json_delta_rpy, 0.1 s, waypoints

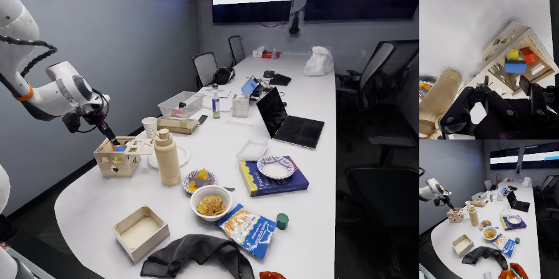R 532 305 189, 23 -12 -97, 41 91 -2, 63. Camera 27 -415 645, 76 38 -53, 42 -91 -5

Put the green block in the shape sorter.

{"arm": {"position": {"x": -22.2, "y": -37.3, "z": 1.4}, "rotation": {"roll": 0.6, "pitch": -0.8, "yaw": 0.4}}}
